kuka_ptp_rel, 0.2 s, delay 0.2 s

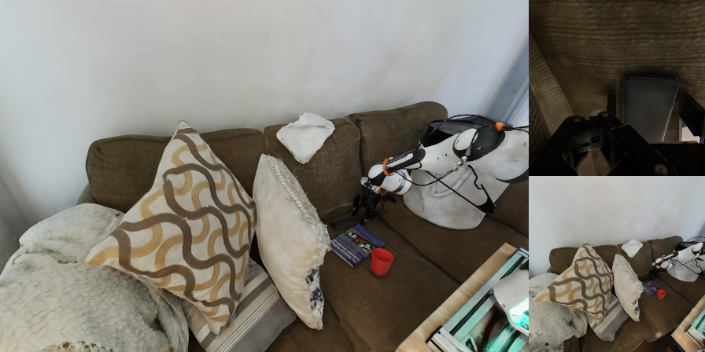R joints -40 94 22 -59 -6 143 -116, 604 -216 8, 6 34 -94, -99 17 0, 62. Camera 63 743 873, 69 -47 -55, -52 -85 7

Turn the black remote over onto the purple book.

PTP_REL {A1 0.09, A2 -0.08, A3 -0.14, A4 -0.06, A5 0.29, A6 0.04, A7 -0.13}
GRIP(61.3)
